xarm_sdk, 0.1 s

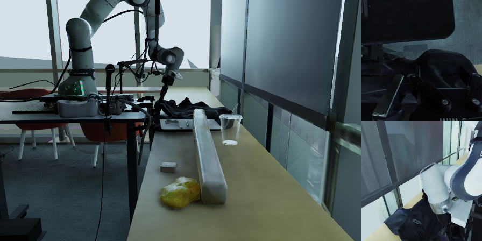R 380 293 80, -36 -2 -93, 0 100 -3, 76. Camera 512 -1566 365, 0 98 -22, 100 0 0
arm.set_servo_cartesian([380.5, 292.8, 80.5, -178.3, -20.8, 179.2])
arm.set_gripper_position(722)

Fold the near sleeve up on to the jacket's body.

arm.set_servo_cartesian([426.7, 293.8, 111.7, -180.1, -34.5, 180.5])
arm.set_gripper_position(364)
